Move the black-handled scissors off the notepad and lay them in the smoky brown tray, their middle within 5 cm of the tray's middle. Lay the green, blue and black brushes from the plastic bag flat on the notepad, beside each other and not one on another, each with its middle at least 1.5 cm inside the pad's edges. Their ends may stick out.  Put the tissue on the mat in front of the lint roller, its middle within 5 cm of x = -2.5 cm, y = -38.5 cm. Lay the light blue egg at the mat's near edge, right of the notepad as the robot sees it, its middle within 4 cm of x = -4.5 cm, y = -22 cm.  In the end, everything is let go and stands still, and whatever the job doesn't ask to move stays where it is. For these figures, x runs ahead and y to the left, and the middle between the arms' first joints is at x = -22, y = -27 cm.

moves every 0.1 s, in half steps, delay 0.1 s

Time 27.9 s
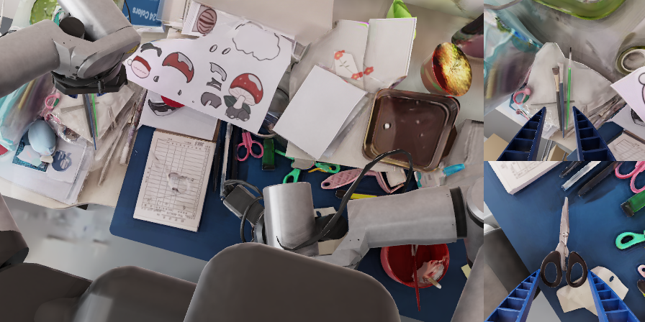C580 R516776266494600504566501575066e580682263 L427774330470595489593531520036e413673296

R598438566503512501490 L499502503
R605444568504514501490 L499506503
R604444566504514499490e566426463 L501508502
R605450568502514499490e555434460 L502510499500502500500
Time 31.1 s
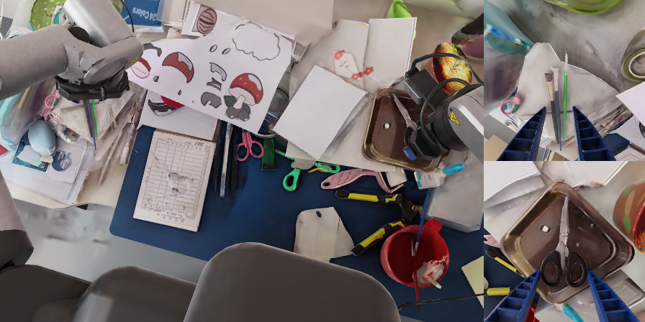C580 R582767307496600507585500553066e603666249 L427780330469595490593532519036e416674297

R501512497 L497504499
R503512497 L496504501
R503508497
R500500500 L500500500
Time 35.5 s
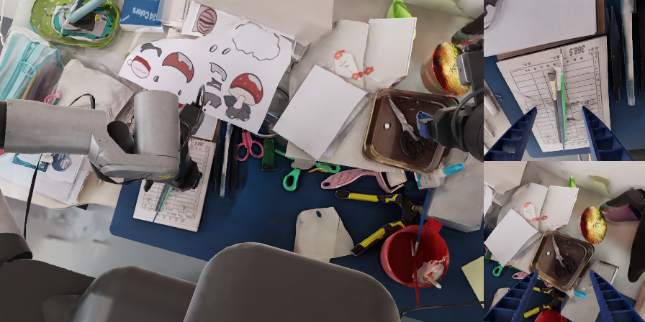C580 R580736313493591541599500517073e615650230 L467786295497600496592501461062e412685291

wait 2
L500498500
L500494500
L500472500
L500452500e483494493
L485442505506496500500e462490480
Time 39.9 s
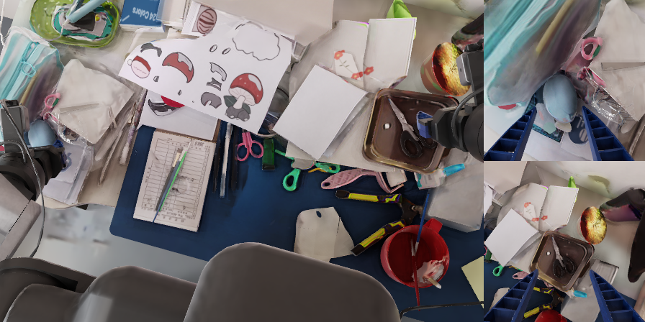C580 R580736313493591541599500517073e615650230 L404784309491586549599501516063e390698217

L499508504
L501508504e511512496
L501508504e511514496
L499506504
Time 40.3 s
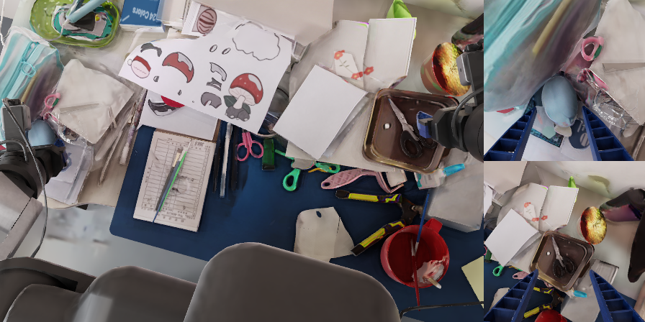C580 R580736313493591541599500517073e615650230 L404785310492586549599501516063e391699218

L499504504
L501506504
L502508506
L501504504
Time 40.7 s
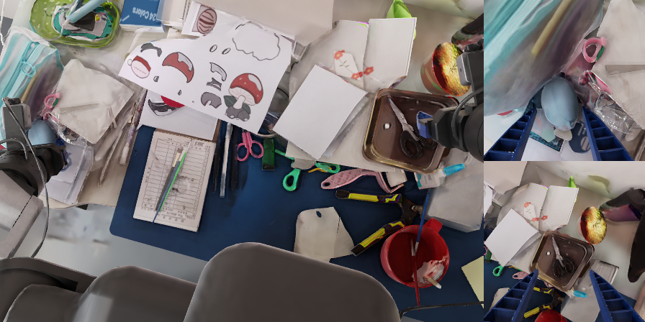C580 R580736313493591541599500517073e615650230 L404787311491586549599500516063e392700218

hold
hold
hold
L500500500500502500478
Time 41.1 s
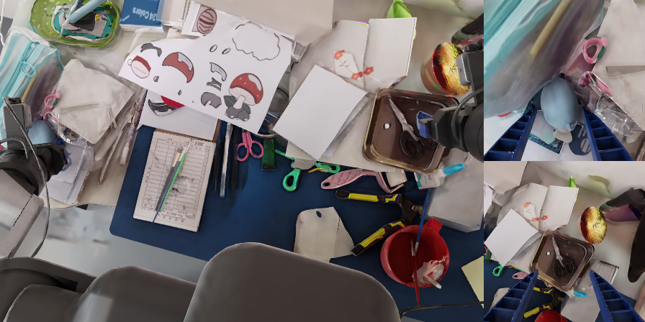C580 R580736313493591541599500517073e615650230 L404787311491586549599500516063e392701218

L500500500500502500478
L499502498500500500487
L499502498500500500493
L499502498500500500493
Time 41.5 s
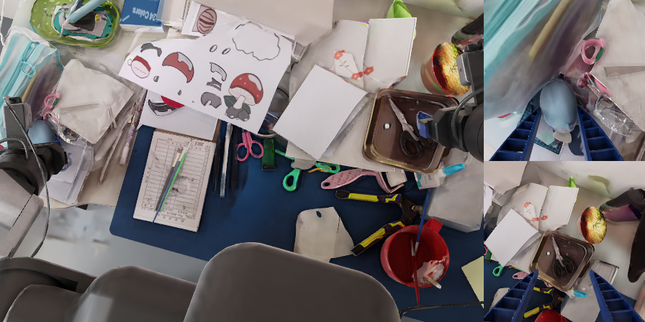C580 R580736313493591541599500517073e615650230 L404787311492586550599500516048e392701218

L499500498498500501493
hold
hold
hold
hold
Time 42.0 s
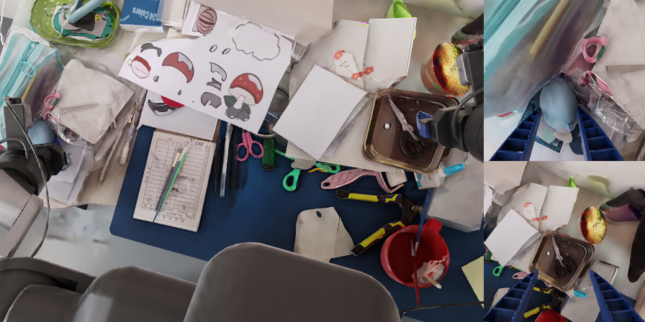C580 R580736313493591541599500517073e615650230 L404787311491587549599501516048e392700218

L503492495
L502484487
L501478475
L502478466
L516468464500508500490
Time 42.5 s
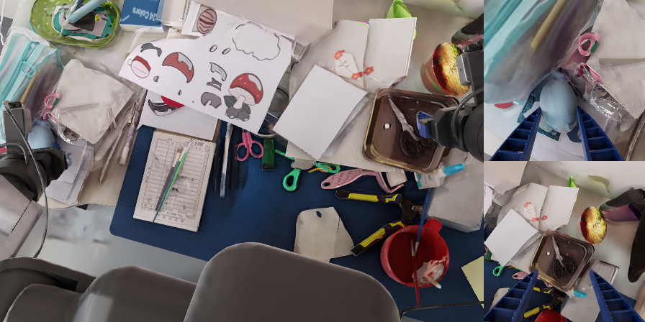C580 R580736313493591541599500517073e615650230 L405784307492587549599500515048e391698215

L531460465500516500490
L557446476500534500490e481460481
L581436485500548500490e471454501
L598438485502556499490
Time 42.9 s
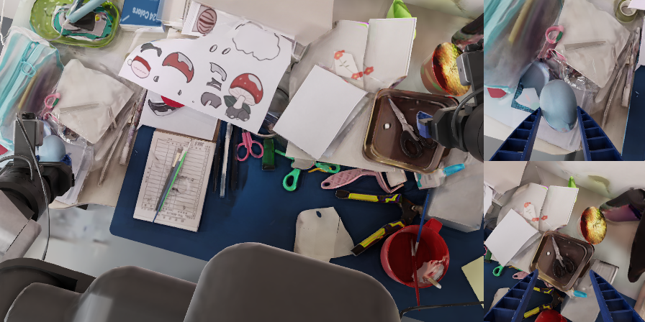C580 R580736313493591541599500517073e615650230 L415775301501587549600500497048e388691211

L607448475500562500490
L615472458500564500490
L617488451500564500490
L619504444499560498490
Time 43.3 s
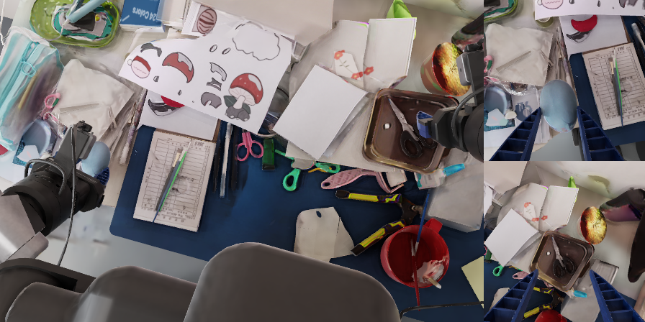C580 R580736313493591541599500517073e615650230 L437767295523587544589500454048e382683217

L618506447499560498490e503528537
L616508443500560500490e511542543
L620506446501558497490
L620506446501560497490
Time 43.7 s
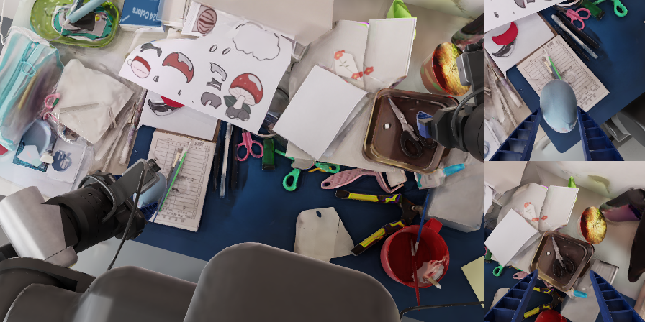C580 R580736313493591541599500517073e615650230 L458768284537587532565500424048e382687224

L620508446499560498490
L612526449499554498490
L605544453501548497490
L574562462500526500490e560568505
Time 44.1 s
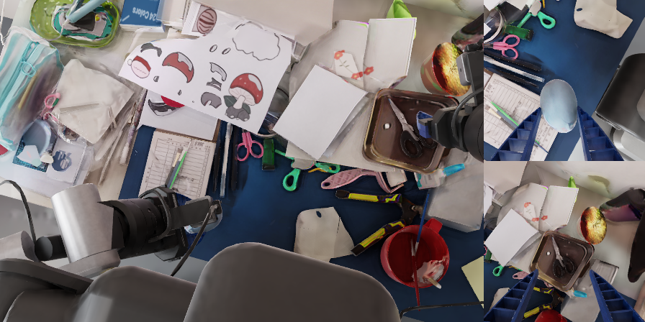C580 R580736313493591541599500517073e615650230 L483773271548587512525499403048e389701237

L551568474500508500490e553554475
L528556481
L519538486
L511524495
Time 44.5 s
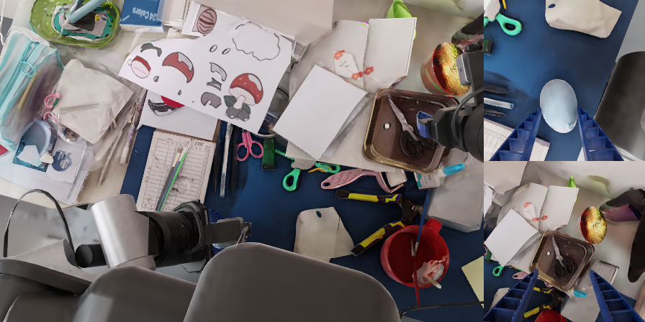C580 R580736313493591541599500517073e615650230 L493784266549587508517500401048e399711236

L507520496
L504510499
hold
hold
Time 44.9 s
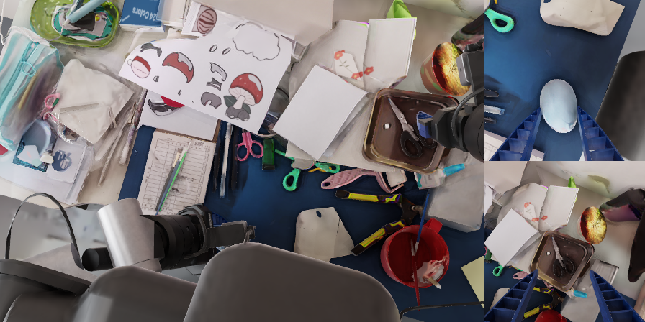C580 R580736313493591541599500517073e615650230 L494788265549587508517499401048e400712235

hold
hold
L500500500500500500522
L500500500500500500522
L500500500500500500515
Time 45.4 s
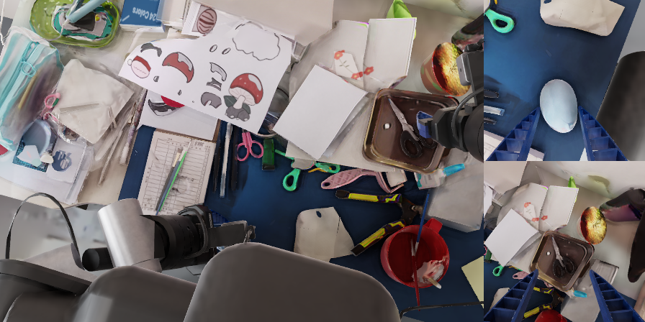C580 R580736313493591541599500517073e615650230 L494788265549587508517499401060e401712235

hold
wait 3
L498498501
L498494501
L492474500
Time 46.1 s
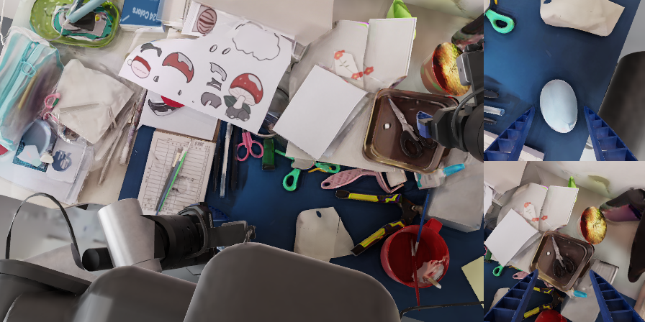C580 R580736313493591541599500517073e615650230 L494787265549587508517500401068e400712236

L487454500
L470444520499498504500
L457442536499498509500
L440450571500500515500
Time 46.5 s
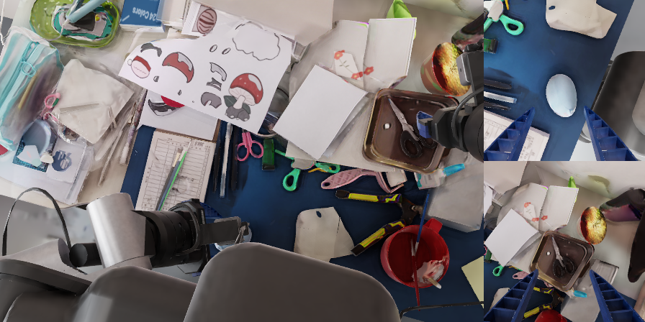C580 R580736313493591541599500517073e615650230 L490779267547588507518498402068e397708238

L429460589500502519500
L421464604500500521500
L419464604500500521500
L419464604501500523500
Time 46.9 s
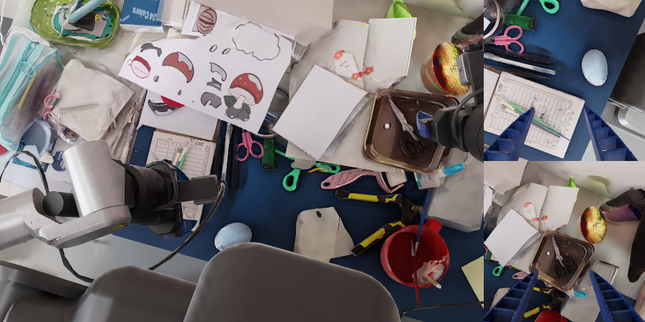C580 R580736313493591541599500517073e615650230 L475771283535594504517498401068e392700252

L419464604501498523500
L433468590501498518500
L441474575500500515500e492438555
L463482549499500511500e493440546
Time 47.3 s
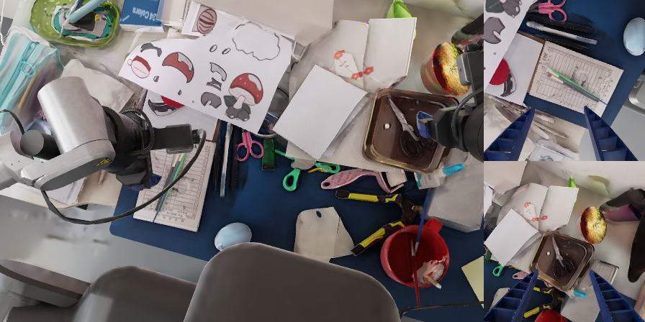C580 R580736313493591541599500517073e615650230 L460765301521598503517499402068e390691264

L473488535502500508500
L491494513
L495498506
hold
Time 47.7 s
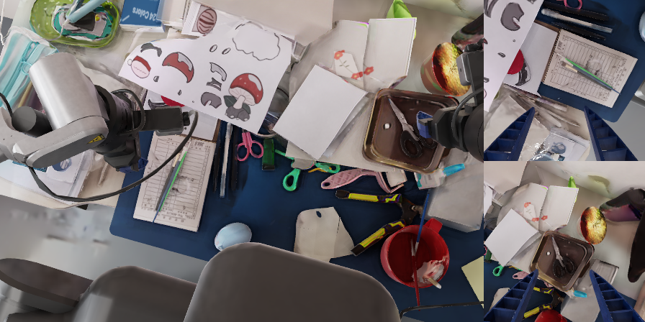C580 R580736313493591541599500517073e615650230 L455763306517598503517500401068e389684269

hold
hold
hold
hold
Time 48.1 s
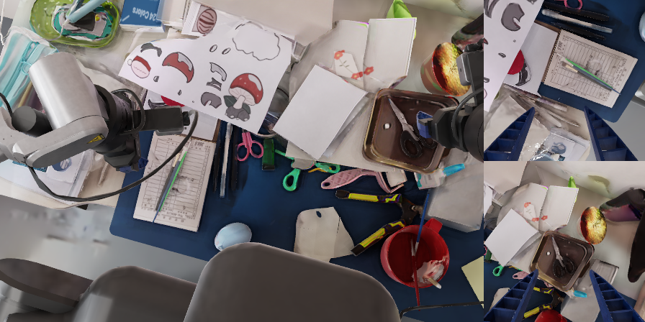C580 R580736313493591541599500517073e615650230 L455763306517598504517501401068e389684269

hold
hold
hold
hold
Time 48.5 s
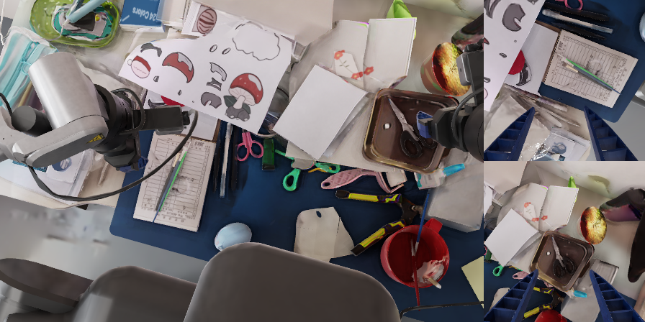C580 R580736313493591541599500517073e615650230 L455763307517598504517501402068e389684269

hold
hold
hold
hold
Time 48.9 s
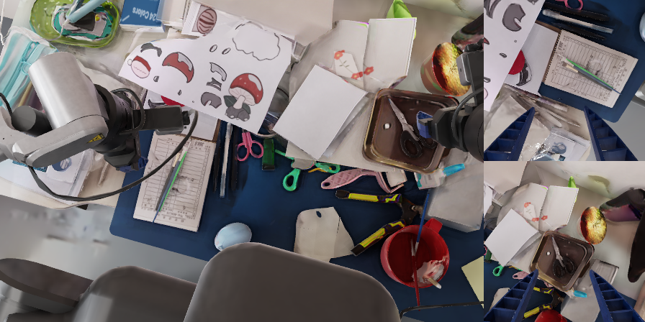C580 R580736313493591541599500517073e615650230 L455763307517598504517501402068e389684269

done
